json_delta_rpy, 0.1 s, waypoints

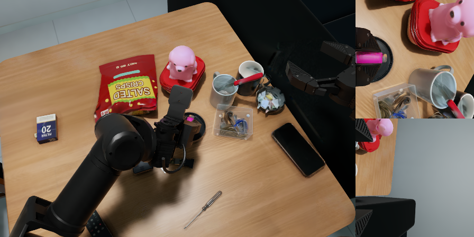R 483 -343 263, 93 25 -27, 26 -97 0, 108. L 472 -66 54, 45 -35 -82, -61 -79 0, 21. Camera 163 61 777, 41 -12 -90, -29 -96 0

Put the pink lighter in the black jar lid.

{"left": {"position": {"x": 1.5, "y": -3.3, "z": -16.0}, "rotation": {"roll": -0.1, "pitch": -0.3, "yaw": 1.0}, "grip": 0.00}}
